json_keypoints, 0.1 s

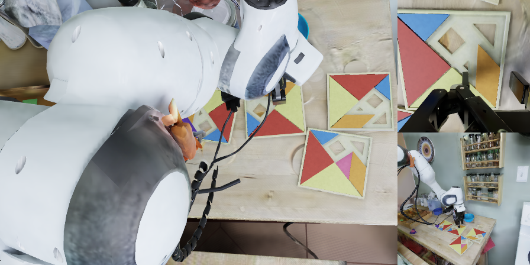R 504 -161 21, 1 0 -100, 99 11 1, 54. Camera 144 -205 856, 28 24 -93, 7 -97 -23
{"arm": {"points": [503.3, -161.0, 141.1, 467.3, -165.4, 20.9, 540.5, -157.6, 21.3]}}

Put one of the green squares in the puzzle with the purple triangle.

{"arm": {"points": [492.4, -118.3, 161.1, 452.9, -125.5, 41.2, 531.2, -111.6, 40.9]}}
